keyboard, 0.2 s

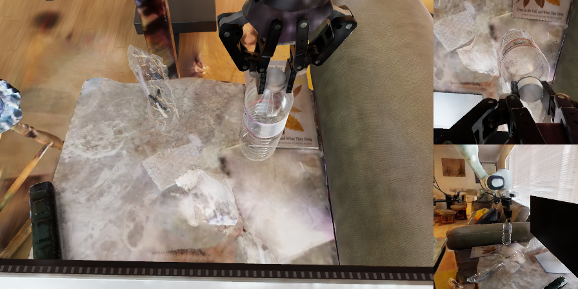R 71 296 241, 2 99 -10, 100 -2 7, 30. Camera 575, 0 89 46, 100 0 0

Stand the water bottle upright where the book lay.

> d7 f23 w3 x30
